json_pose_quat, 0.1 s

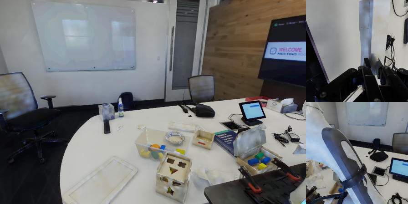R 228 -544 148, 64 -18 -74, 72 -19 67, 15. Camera -148 615 679, 89 -28 -36, -30 -96 2
{"arm": {"position": [0.228, -0.544, 0.148], "rotation": [0.285, 0.742, 0.567, 0.216], "gripper": 0.015}}

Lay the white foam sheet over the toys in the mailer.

{"arm": {"position": [0.232, -0.531, 0.150], "rotation": [0.283, 0.737, 0.574, 0.218], "gripper": 0.000}}
